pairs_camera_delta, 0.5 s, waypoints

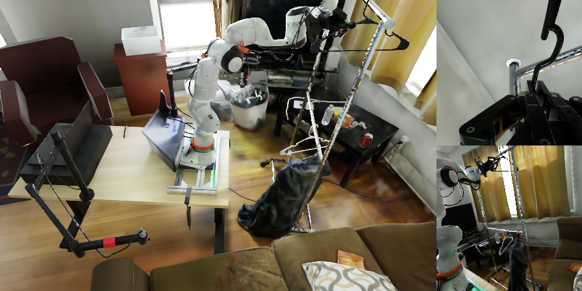R 542 -490 1107, 31 50 -81, 48 65 59, 6. Camera 1560, 0 -72 -70

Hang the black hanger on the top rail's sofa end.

position x=+24 y=+16 z=+23 rotation rx=+1.5 ry=+0.7 rz=+2.2 grip=-6
